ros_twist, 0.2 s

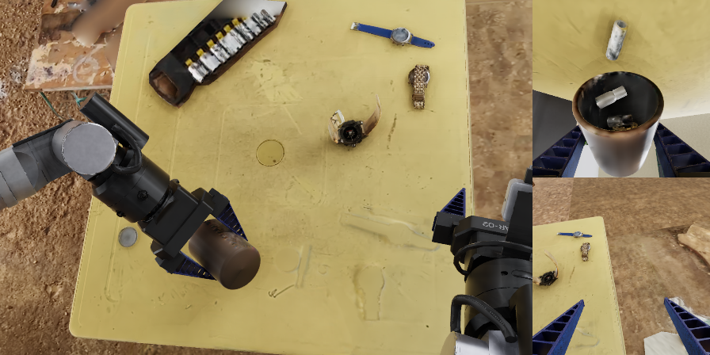R 440 -203 166, 80 16 -57, 18 -98 -2, 103. L 242 145 63, -16 -62 -77, 97 -26 1, 75. Camera 209 -135 857, 20 32 -93, 40 -89 -22

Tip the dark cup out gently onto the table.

right_twist: {linear: {x: 0.000, y: 0.000, z: 0.000}, angular: {x: 0.00, y: 0.00, z: 0.00}}
right_gripper: {position: 0.103}
left_twist: {linear: {x: -0.003, y: -0.022, z: 0.007}, angular: {x: -0.14, y: 0.05, z: 0.00}}
left_gripper: {position: 0.058}
